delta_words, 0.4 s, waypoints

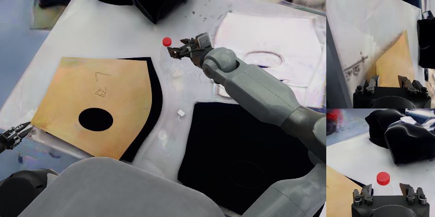R 49 767 553, -42 62 67, 85 0 53, 67. L -596 942 248, 48 45 75, 28 -89 36, 45. Camera 1021, 0 94 33, 100 0 0

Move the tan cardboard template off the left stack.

R right 0 open 1 L left 6 down 54 away 11 ccw 2 tipright 3
